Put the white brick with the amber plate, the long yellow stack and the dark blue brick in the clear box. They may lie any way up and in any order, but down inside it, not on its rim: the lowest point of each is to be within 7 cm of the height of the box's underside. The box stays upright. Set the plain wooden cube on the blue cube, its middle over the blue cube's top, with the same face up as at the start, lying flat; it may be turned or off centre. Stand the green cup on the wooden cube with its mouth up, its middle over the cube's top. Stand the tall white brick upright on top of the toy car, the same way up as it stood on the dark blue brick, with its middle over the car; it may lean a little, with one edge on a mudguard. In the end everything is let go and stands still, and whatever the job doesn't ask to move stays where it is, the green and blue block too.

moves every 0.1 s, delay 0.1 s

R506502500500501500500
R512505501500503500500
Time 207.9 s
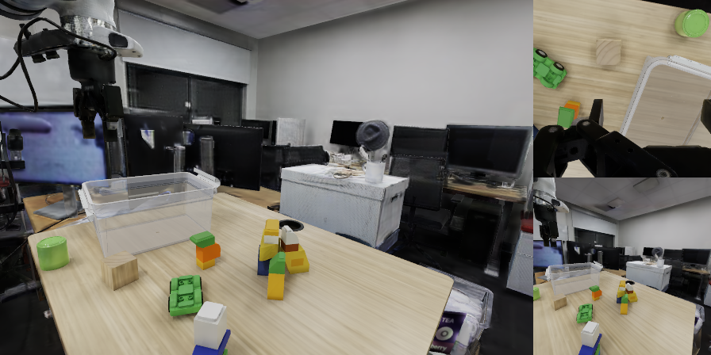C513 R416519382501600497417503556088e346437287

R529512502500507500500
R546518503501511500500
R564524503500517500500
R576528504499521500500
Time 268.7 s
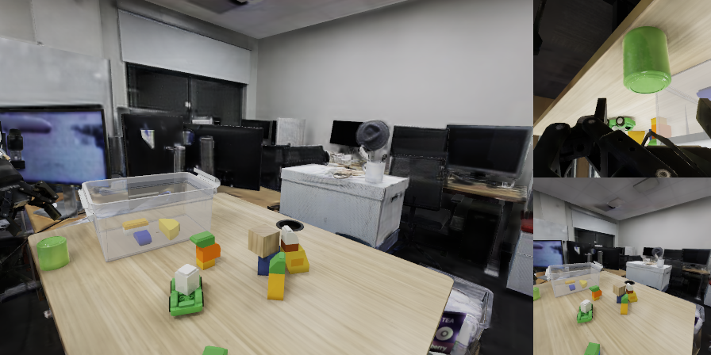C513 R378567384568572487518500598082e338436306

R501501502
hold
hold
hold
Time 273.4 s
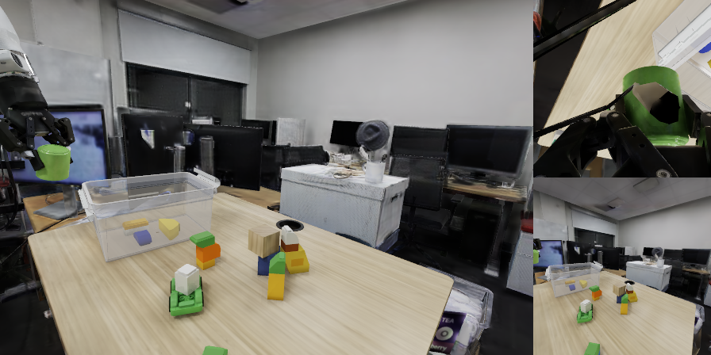C513 R395530379539592490526499596053e338445273

R571518472507507523490e507486522
R571526475508507522490
R572531477508507521490
R572533479508508521490
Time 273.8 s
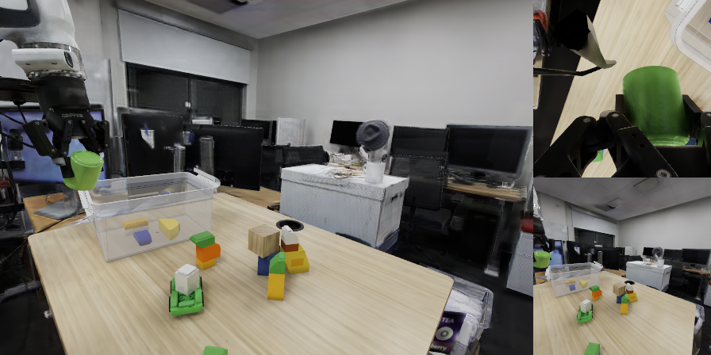C513 R417533369517598494534500594053e340443276

R575531480509508521490
R579529481509508520490
R582527480509508520490
R584526479508508520490
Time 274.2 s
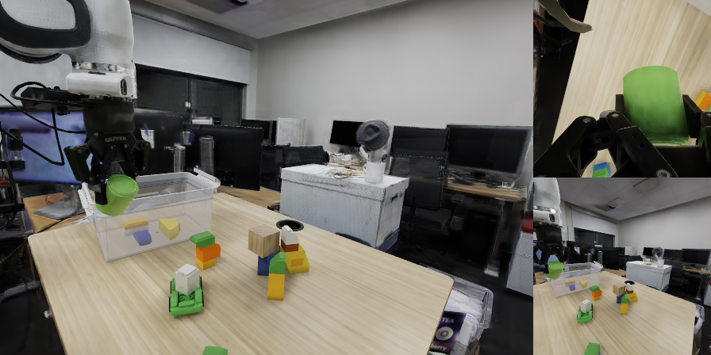C513 R437541361496600503542499591053e352437287

R586524478508507519490
R587524476508507520490
R585523475508506520490
R586523474508506520490
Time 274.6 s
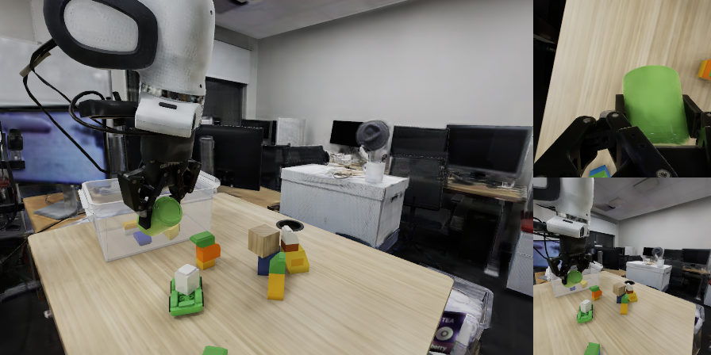C513 R459547353477596517551497586053e372434303

R587526474508505520490
R587530472508504520490
R587537471508504519490
R586543471509504519490
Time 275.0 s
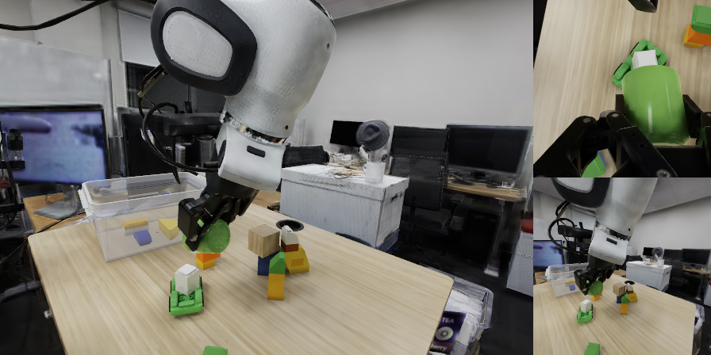C513 R480551346461587531559497581053e398442324

R582551473510503518490
R578557474511503518490
R568558478509501514490
R563553484507499508490
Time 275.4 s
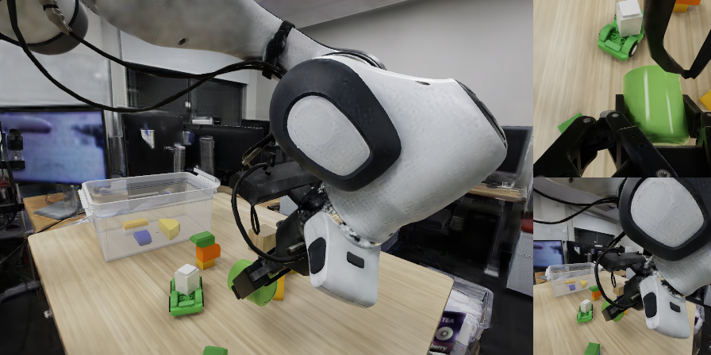C513 R498567337448573544565501576053e427466327

R553537495504497502490
R540523503501496499490
R524515505498497499490
R514515503
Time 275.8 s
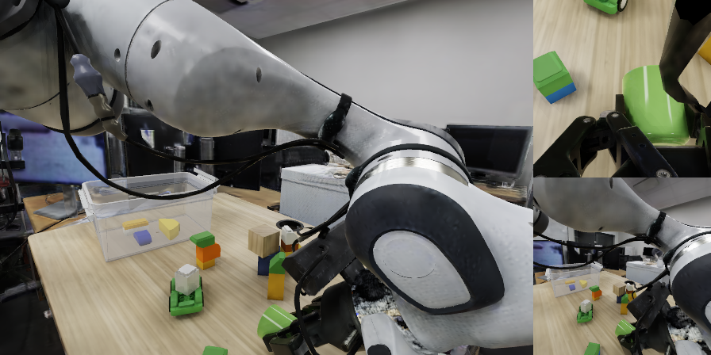C513 R510581334444567548564499576053e440489318

R509511500
R507507497
R506503497
R506503496
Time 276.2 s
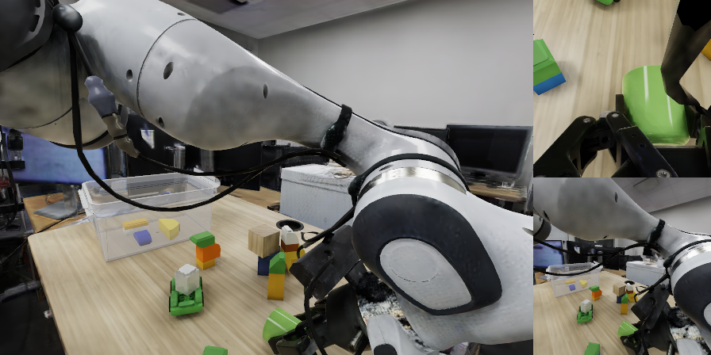C513 R511583335443568547563499578053e442493318

R505503496498502501490
R504503497
R503503498
R502503499
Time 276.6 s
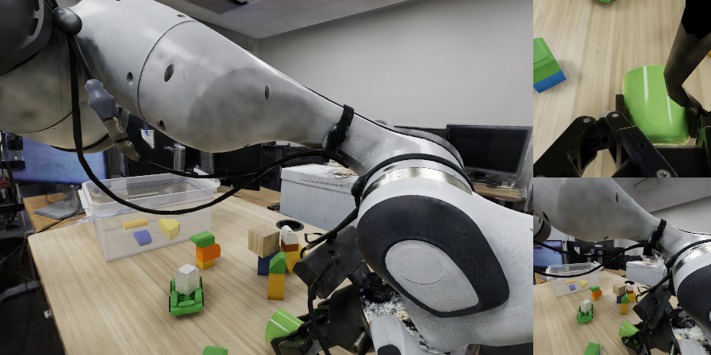C513 R512583335444568547564500577053e442494318

R501503499
R501503500
R501503500
R501503500
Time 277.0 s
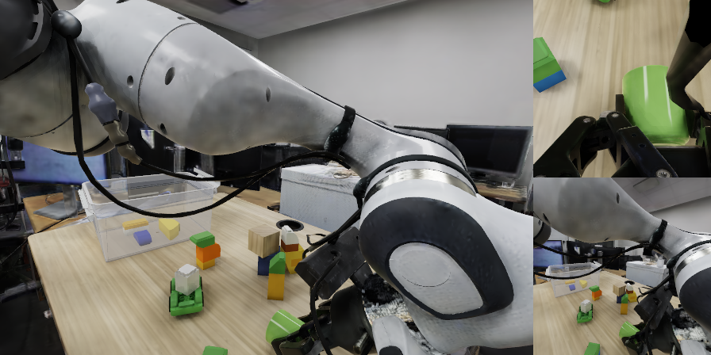C513 R512583334443568547564501577053e442494317

R501503500
R501503500
R501503500
R501503500
R501503500
R501503500
R501503500500500500530
R501503500500500500530
R501503500500500500530
R500499500501500500521
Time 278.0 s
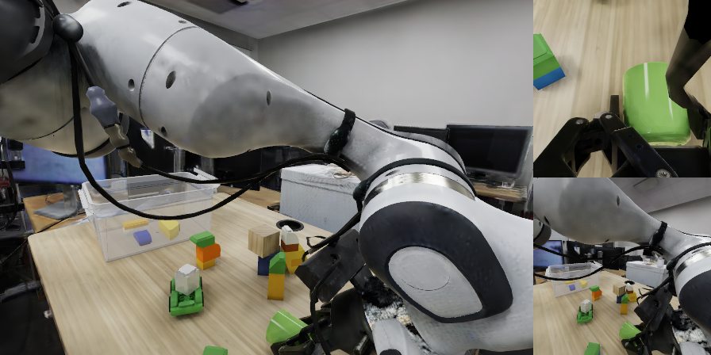C513 R513585334443568546564501577066e442495317

R501493501501500499511
R501490501
R501490501
R499492501
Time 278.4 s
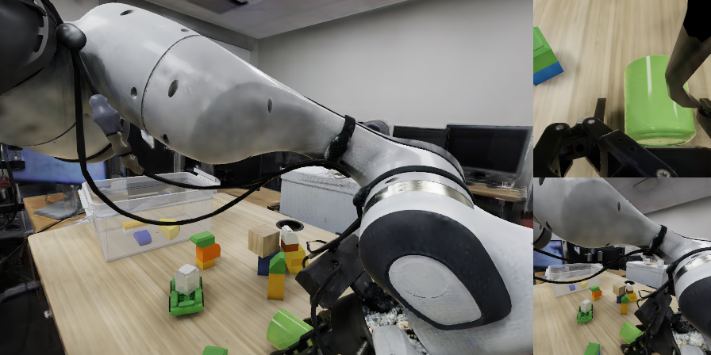C513 R513586334444569546564501577082e443496317

R498494501
R497496501
R496498501
R495499501
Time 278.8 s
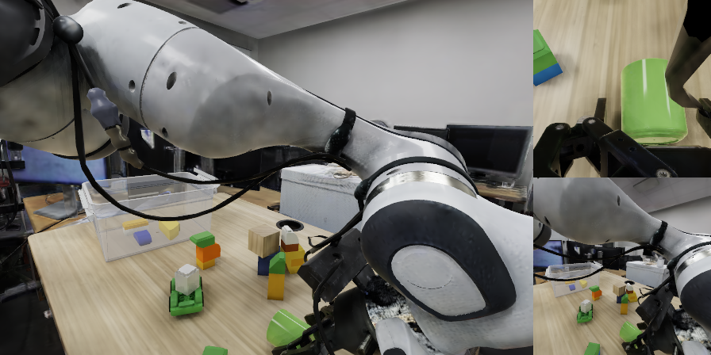C513 R514584334444569546564500577082e442495317

R495500501
R496500501
R497499501
R498498501498500498500
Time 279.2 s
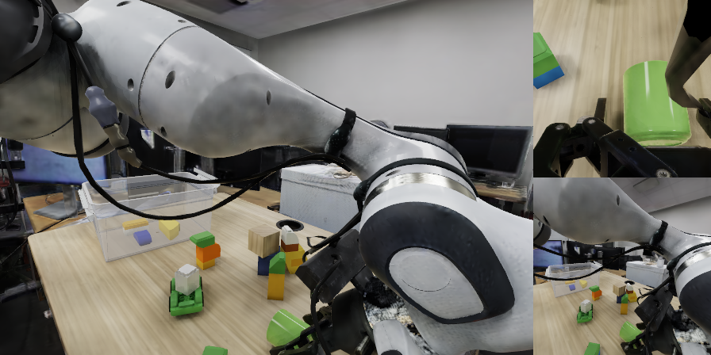C513 R513584334444568547564500577082e442494317

R499498500496500495500
R501496499489500488500
R500495497483499481500
R497492496477498475500
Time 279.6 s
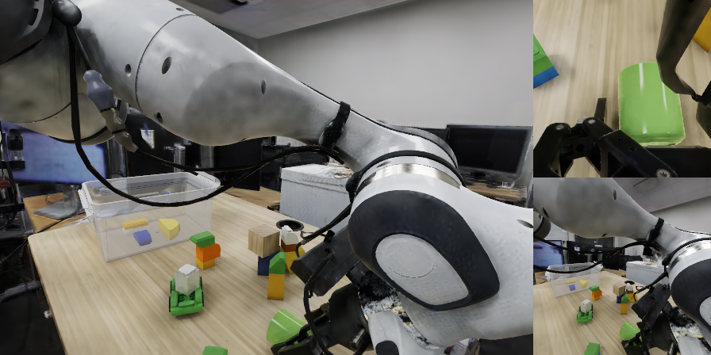C513 R514584335449573545566499575082e440489321

R492489496473498471500
R488489496472498469500
R485491494472498468500
R484494492472499468500
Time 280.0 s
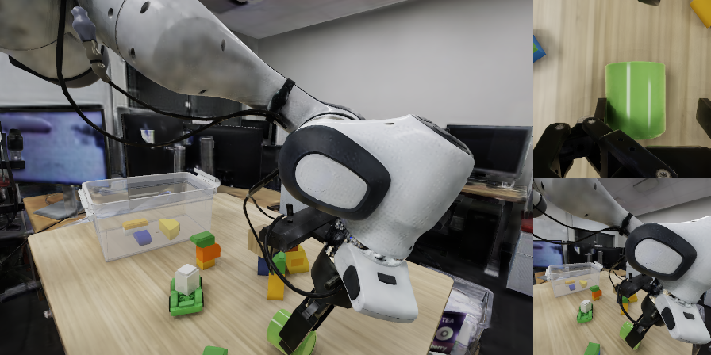C513 R518583336475594522564499576082e426470336

R486495490472500468500
R490494490472501468500
R494492491472501467500
R499490492473500467500
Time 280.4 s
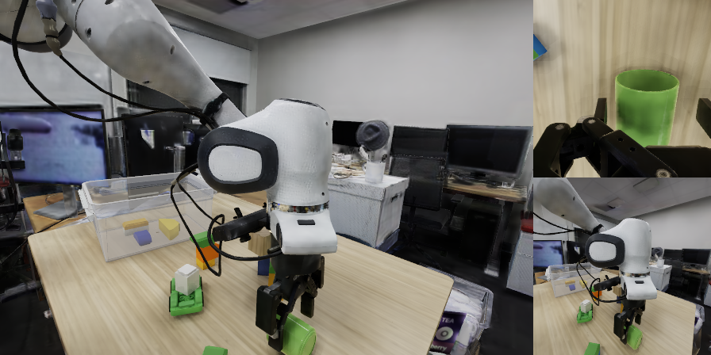C513 R515583335507600493564501577082e409459348

R503489493474500468500
R507492493478499473500e465531557
R513495492481499477500e474540554
R518499492486499484500
